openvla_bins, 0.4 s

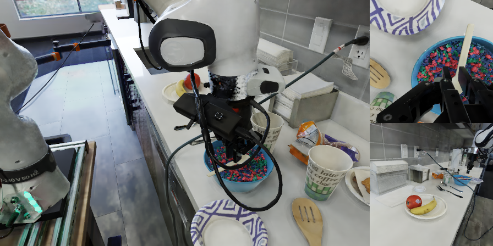R 112 73 550, 13 81 58, -64 -37 67, 18. Camera 485, -4 -84 -55

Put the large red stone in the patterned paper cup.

130 133 132 127 127 129 52
